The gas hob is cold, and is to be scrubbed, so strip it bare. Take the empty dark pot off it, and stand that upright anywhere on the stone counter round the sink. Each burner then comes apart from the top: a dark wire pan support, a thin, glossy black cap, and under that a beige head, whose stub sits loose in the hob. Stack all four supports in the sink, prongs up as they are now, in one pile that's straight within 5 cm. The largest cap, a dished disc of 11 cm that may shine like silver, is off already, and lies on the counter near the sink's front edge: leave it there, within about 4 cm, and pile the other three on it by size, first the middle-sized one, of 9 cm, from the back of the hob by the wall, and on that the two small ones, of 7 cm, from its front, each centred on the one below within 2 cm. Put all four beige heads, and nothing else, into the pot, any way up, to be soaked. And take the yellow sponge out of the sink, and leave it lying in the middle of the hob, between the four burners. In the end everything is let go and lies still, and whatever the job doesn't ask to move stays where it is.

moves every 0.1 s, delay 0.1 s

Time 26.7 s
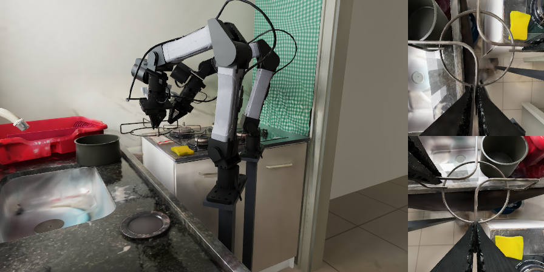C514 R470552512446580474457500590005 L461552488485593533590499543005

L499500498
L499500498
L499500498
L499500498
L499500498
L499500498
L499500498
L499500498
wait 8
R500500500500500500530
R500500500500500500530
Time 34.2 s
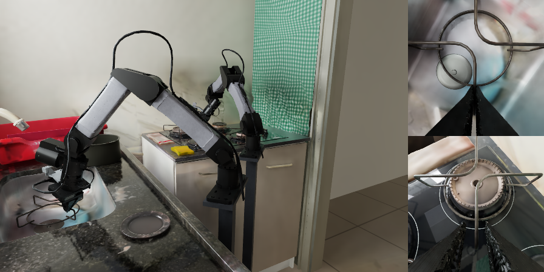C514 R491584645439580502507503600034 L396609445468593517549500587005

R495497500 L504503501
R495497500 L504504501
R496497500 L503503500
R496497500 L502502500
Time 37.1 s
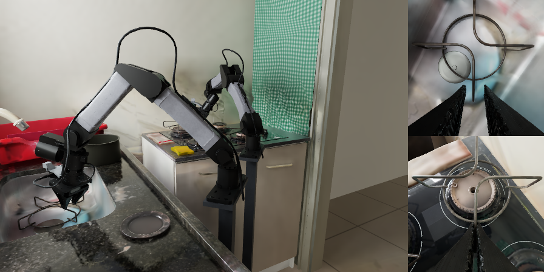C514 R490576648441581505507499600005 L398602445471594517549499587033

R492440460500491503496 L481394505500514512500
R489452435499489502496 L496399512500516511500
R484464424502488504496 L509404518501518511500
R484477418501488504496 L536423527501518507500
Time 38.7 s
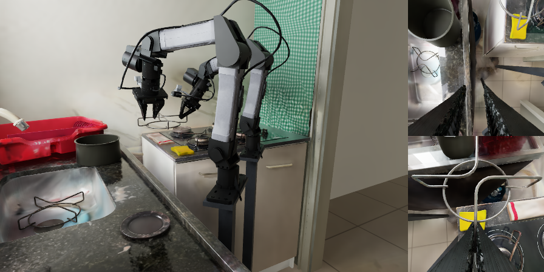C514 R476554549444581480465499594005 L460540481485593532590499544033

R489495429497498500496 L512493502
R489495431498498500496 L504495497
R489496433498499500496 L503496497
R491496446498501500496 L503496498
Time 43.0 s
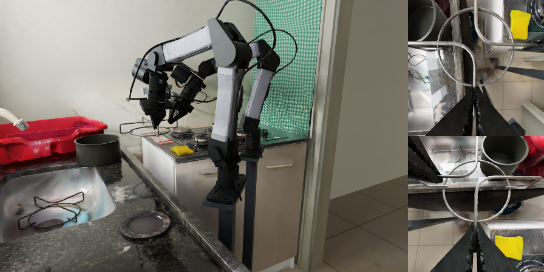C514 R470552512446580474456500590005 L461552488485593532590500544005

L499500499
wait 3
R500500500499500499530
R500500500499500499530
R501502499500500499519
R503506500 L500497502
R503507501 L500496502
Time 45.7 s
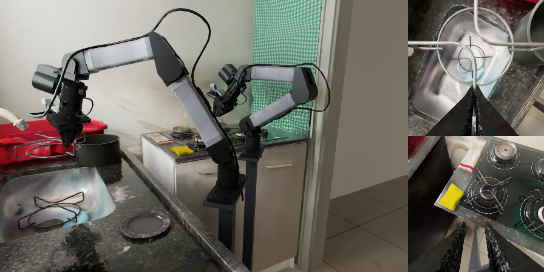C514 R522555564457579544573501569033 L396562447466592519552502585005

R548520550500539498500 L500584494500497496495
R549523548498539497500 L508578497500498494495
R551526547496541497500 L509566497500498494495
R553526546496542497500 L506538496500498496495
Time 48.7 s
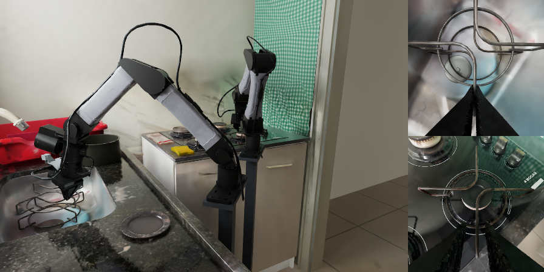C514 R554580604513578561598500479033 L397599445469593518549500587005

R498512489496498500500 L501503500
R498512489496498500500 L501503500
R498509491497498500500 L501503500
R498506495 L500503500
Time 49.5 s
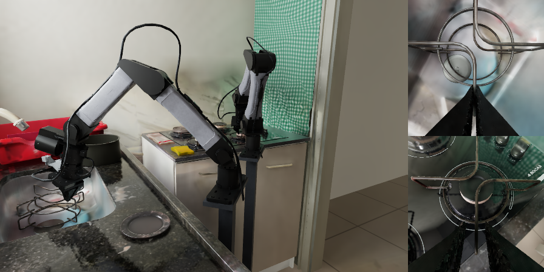C514 R554583601512580558598499480033 L397600445470594518549499587005

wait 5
R500500500500501500467 L499499500500500500529
R500500500500501500467 L499499500500500500529
R501500500500501500489 L499499500500500500519
L499499500
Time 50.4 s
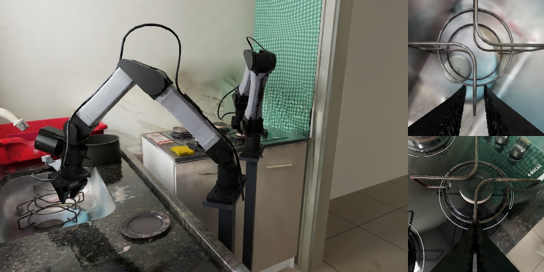C514 R554583601513580558598499480005 L397600445469594518549500587033

L499499500
hold
R499481511506500501496 L492485500500500504500
R497463522512500502496 L485472500500500507500
R498453522512500502496 L486461500500501507500
R497445523511500502496 L488453500500501506500
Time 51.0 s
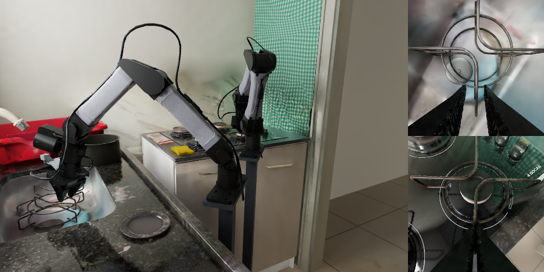C514 R554581601512580559598499480005 L395599445468593518549500587033

R497441518510495501496 L490434502500505508500
R496440514509489500496 L487417503500508511500
R487437502509477499496 L497406509500513511500
R476435492509467498496 L509403515500516510500
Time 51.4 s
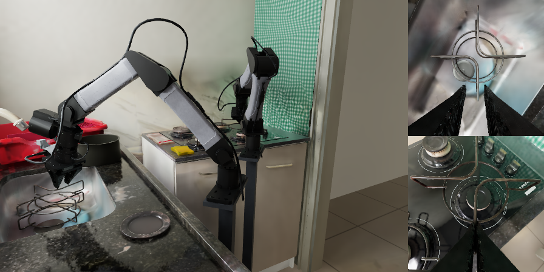C514 R553569603508579561599501486005 L394584445468593518552501585033

R459450471506459498496 L537422526500518505500
R446466456504455499496 L558440535500519501500
R439478446502454500496 L574457543501519498500
R436482443502454501496 L581469547501519497500
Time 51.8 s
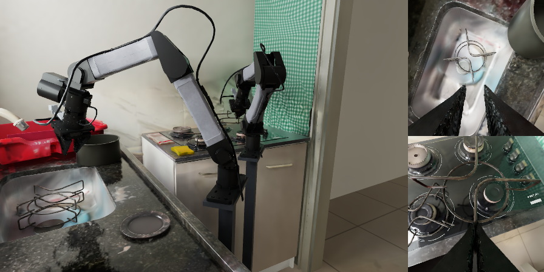C514 R543560590487580558597499523005 L405561450468592522563503577033

R438486441502456502496 L580473545501518497500
R440487441502458503496 L579472543501517498500
R442488441502460503496 L577471542501516499500
R444489441501462502496 L577473541501516499500
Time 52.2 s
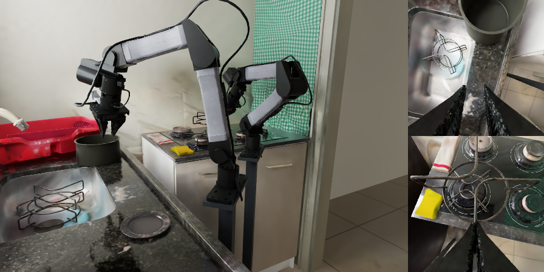C514 R519557566457581540568499573005 L433550466477593527578501562033

R448489442501465502496 L575475539501515499500
R450486445501467503496 L574477536501513498500
R448483447501468503496 L563482528500510498500
R444479448501468505496 L551486521500507499500
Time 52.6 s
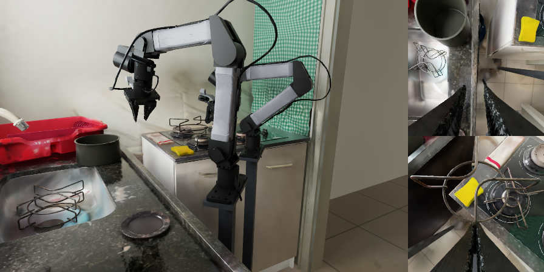C514 R505558547447582519533500594005 L453541478482593532588501548033

R442476446500466506496 L531495509
R442476444500465506496 L518501501
R443477441499462505496 L511505496498498498500
R442476438499460506496 L510506496498499498500
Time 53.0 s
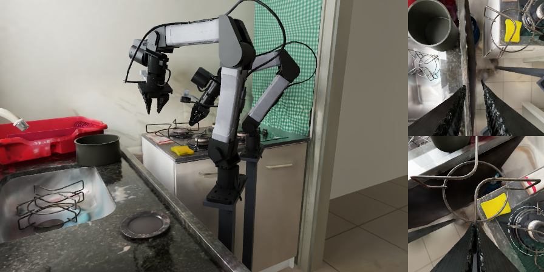C514 R485557528446584496492500600005 L461537483482593534589501545033

R450476446498464507496 L510506497
R459477453498469507496 L510505497
R474478469498479507496 L508503498
R483479480498487507496 L504500498
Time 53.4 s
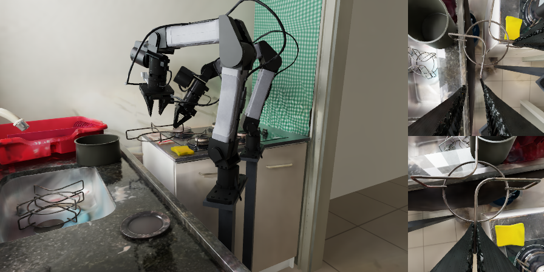C514 R474557516450584480465501594005 L462539482484593532589500545033

R490480488498492507496 L502500499
R490480490497495507496
R491480491497495506496
R491480491497496506496
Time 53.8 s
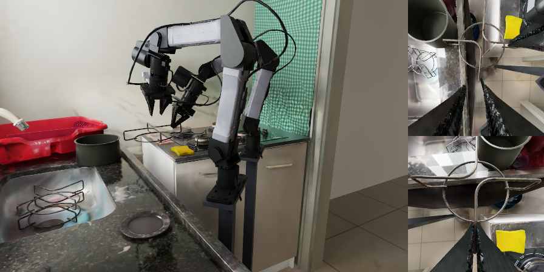C514 R472556514450583477459501591005 L463539482484593532589500545033

R493484493498497505496
R496491495499498503496
R498495498
R499496499
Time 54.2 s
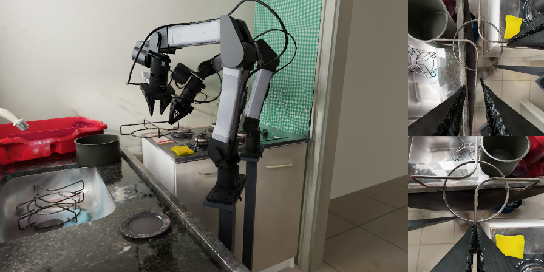C514 R470553512448581474457501590005 L463539482484593532589500545033

R499497500
R500498500
R500498501
hold
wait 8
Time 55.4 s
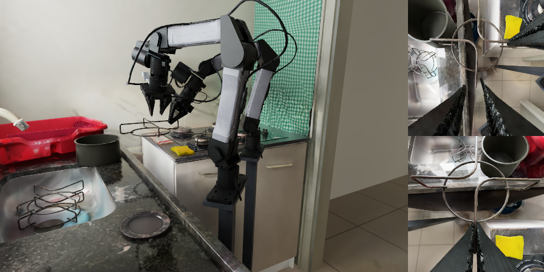C514 R470552512447581474456500590005 L463539482484593532589500545033

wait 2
L496510508500501500500
L492519515500502500500
L491527517
L492532514498501498500
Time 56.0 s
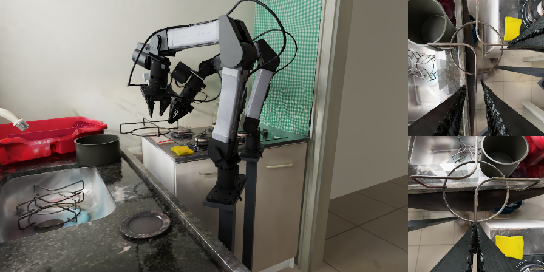C514 R470552512447581474456500590005 L462542486483593534590501543033

L495531508
L496529503
L497520501
L497512500
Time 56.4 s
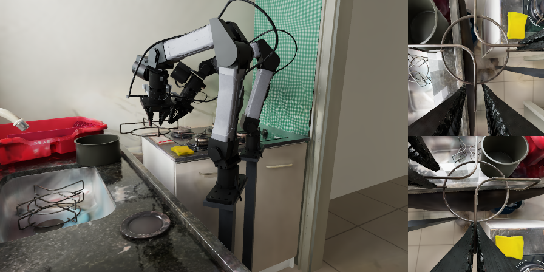C514 R470552512447581474456500590005 L461550487485593533591500542033

L496505501
L496504501
L496504501
L496504501
L497504501
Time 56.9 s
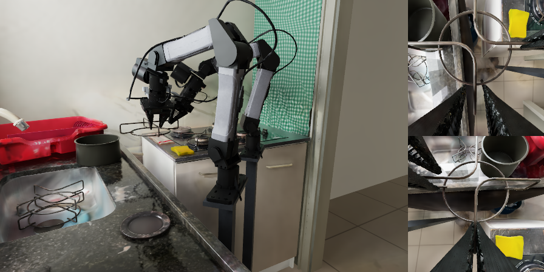C514 R470552512447581474456500590005 L461552487485593532591500542033

L498502500
hold
hold
hold
L500501500500500500466
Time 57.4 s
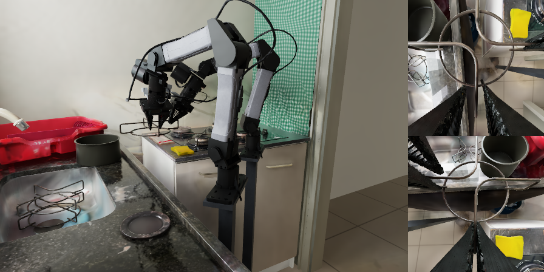C514 R470552512447581474456500590005 L461552488485594532591500542033

L500500500500500500466
L500500500500500500490
hold
L500500499500500500495
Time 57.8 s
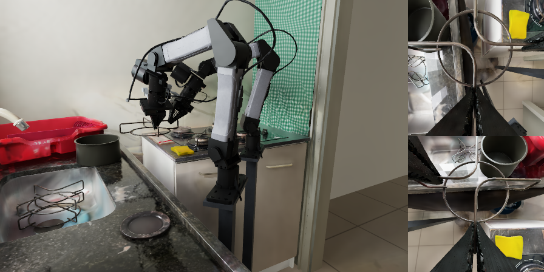C514 R470551512446580474457500590005 L461552488485593533591499542005

L500500499500500500495
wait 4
R500501499499500500530
R500501499499500500530
R500501499500500499519
R500503500 L499496502
R501504500 L499496502
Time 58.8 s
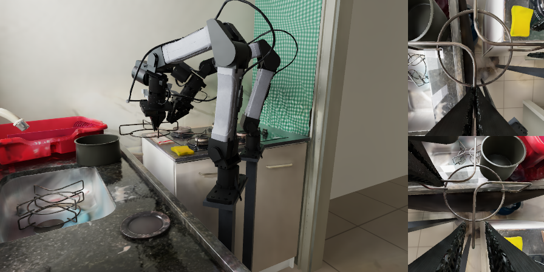C514 R469550512445579474456500590034 L461553487485594531590500543005

R502507500 L500496503
R511503505 L500496503
R520498510 L500496503
R528493514 L488497496
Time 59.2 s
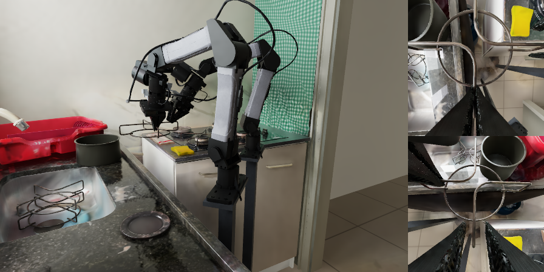C514 R472550512447581474456501590034 L461553487485594531590500543005

R530489518 L477497489
R536495525500503500500 L463496481
R541502532500507499500 L456494477
R544512545499511499500 L448493473502496503495
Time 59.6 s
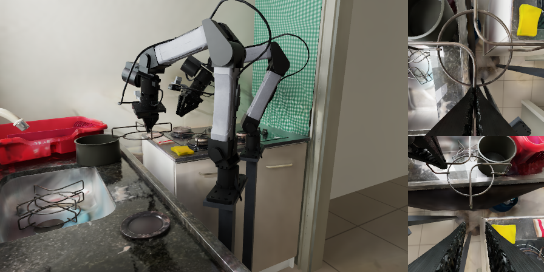C514 R482545521444580477461500592034 L452554481486594530589499546005

R544520554499514499500 L443493469502490503495
R543528559499514498500 L438494465502485502495
R541530557499512498500 L436494462501482502495
R539530556499510499500 L436495461501481501495
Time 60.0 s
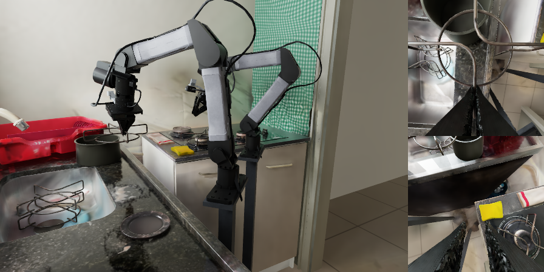C514 R496550544441580491485500599034 L432554468480594528580500560005

R538530554500509500500 L436495460501479501495
R538530553499508500500 L435496458501477501495
R537531552499508500500 L435498457500476501495
R536531552499508501500 L441513459500477501495
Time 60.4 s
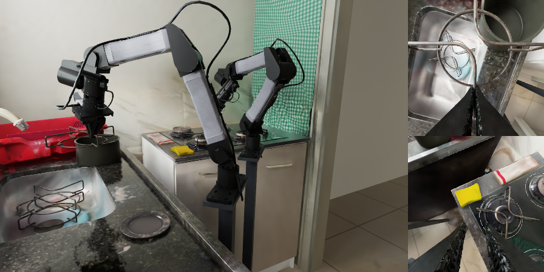C514 R508556563440580502503500600034 L413554457475594524568499574005

R535531552499509501500 L446528462500478501495
R529525543499508502500 L465549474499485500495
R523520534499506502500 L479562484499490500495
R511509520501502502500 L495558492499495499495
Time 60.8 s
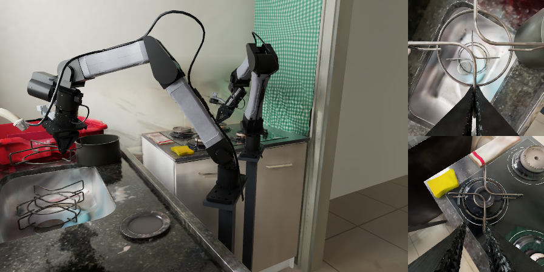C514 R521566582442581509519502598034 L395566446467592519552501585005

R504503510 L505555495499497496495
R500500503 L506536494499497496495
R500500502 L504519494499497497495
L501508494499497499495
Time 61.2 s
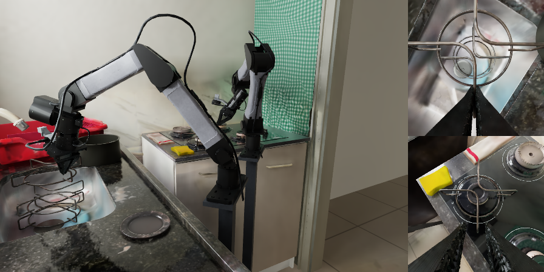C514 R522567584441580510519501598034 L396579447470593519552499586005

R500500502 L500505494
L500505494
L501506494
L501505495
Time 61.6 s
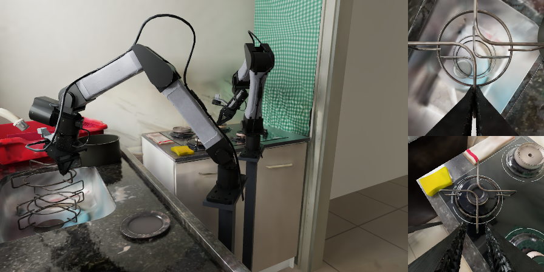C514 R522567585440580510519501598034 L396579446469593519551499586005

L501504497
L501502499
hold
hold
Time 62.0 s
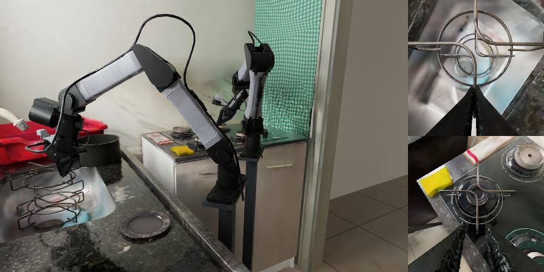C514 R522567585440580510519501598034 L396580445469594518549500587005

hold
R497513501 L501510501
R493526502 L502519502
R492537495496501500500 L504522502
R493543486492501499500 L504521502
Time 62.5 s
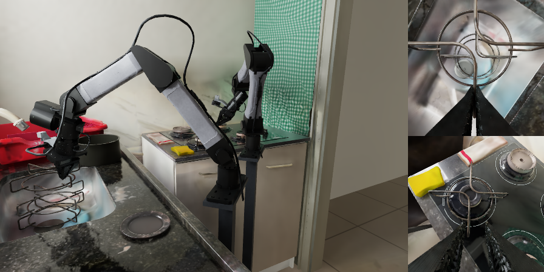C514 R521571590440578516519495598034 L396584445468593518549500587005

R495539485492501499500 L502516502
R497535485493501499500 L501513502
R498525484493501499500 L501508502
R498516484493500498500 L502505502
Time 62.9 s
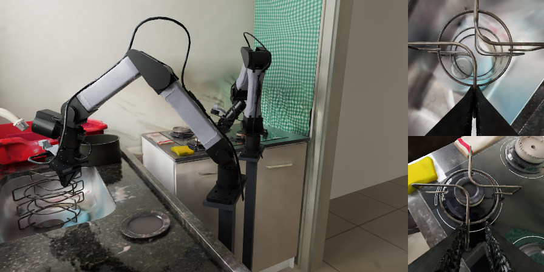C514 R520580589440578514520497598034 L397589445469593518549500587005

R498510486495500499500 L501502502
R499509488496500499500
R499509488496500499500 L500500502
R499509487495500499500
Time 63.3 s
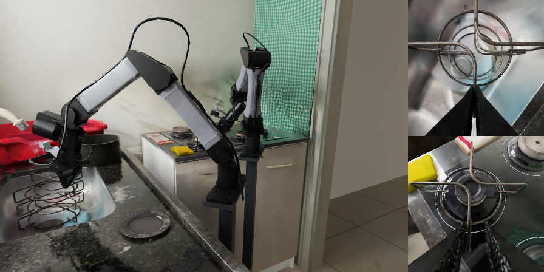C514 R520581588440578514520498598034 L397589445469594517549500587005

R499506490496500499500
R500504494
R500503496
R501502497
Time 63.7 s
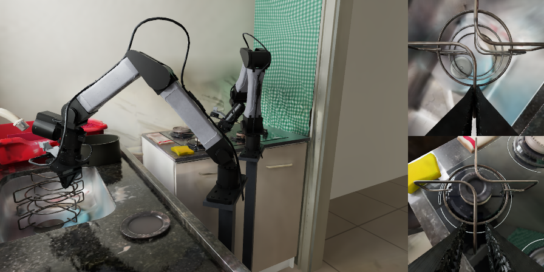C514 R519582586440579511520501598034 L397589445469594517549500587005

hold
hold
hold
R500500500500500499466 L499500500500501500529
R500500500500500499466 L500499500500501500529
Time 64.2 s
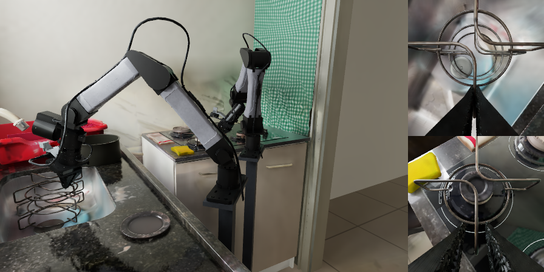C514 R519583586440579511520501598012 L397590445469594517549500587014

R500500500500500500489 L499499500500501500519
hold
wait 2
R498486511506500501496 L491485501500500504500
R496472522512499502496 L483471501500500508500
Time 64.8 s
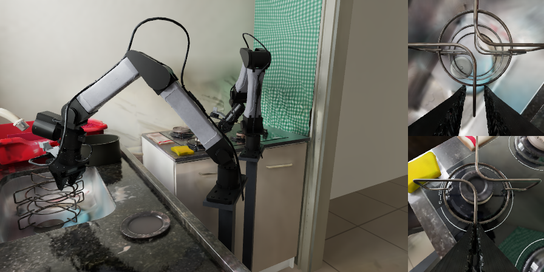C514 R519583586440580511520501598005 L397589445469593517549500587033

R495462522511500502496 L484461501500501508500
R494453521511499502496 L489454501500501506500
R492445517510496503496 L499439505500506507500
R491441514509494504496 L504423510500511509500
